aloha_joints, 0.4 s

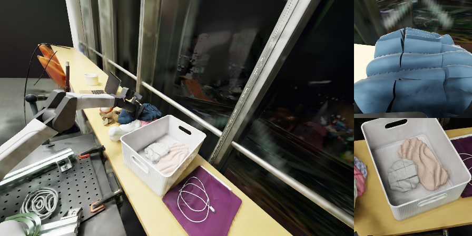R joints 31 151 136 -19 7 8, 594 334 81, 77 31 -56, 35 -94 -5, 60. Camera 300 -398 566, 59 65 -49, 80 -56 21
[0.534, 2.642, 2.380, -0.334, 0.123, 0.142, 0.81]

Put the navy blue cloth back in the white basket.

[0.521, 2.655, 2.420, -0.330, 0.098, 0.140, 0.00]
